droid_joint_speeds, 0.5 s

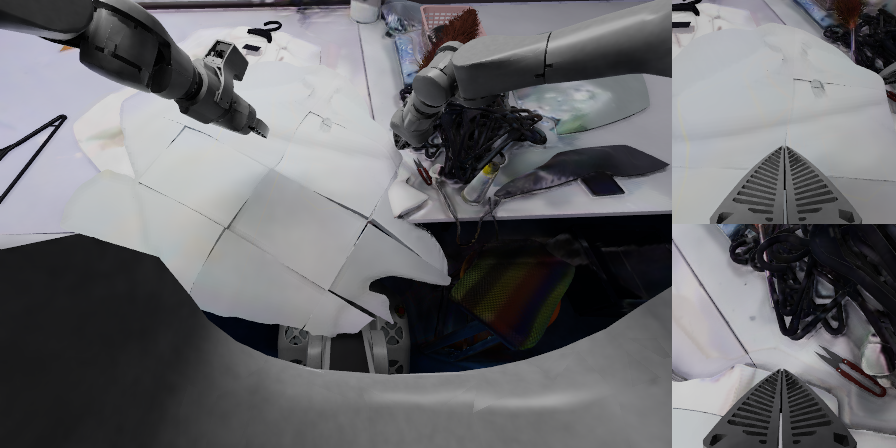R joints 16 -40 -118 -95 161 18 -46, 497 -159 71, 43 0 -90, -57 -77 -27, 0. L joints -57 69 148 -125 -111 26 26, 402 201 203, 49 -23 -84, -41 -91 0, 0. Base. Head 0 60. Camera -110 26 653, 50 1 -87, 0 -100 -1

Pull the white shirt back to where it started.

[-0.04, -0.01, 0.06, 0.01, -0.04, -0.01, -0.02, 1.00, 0.00, 0.00, 0.00, 0.00, 0.00, 0.00, 0.00, 1.00, -0.019, 0.000, 0.000, 0.00, 0.00]
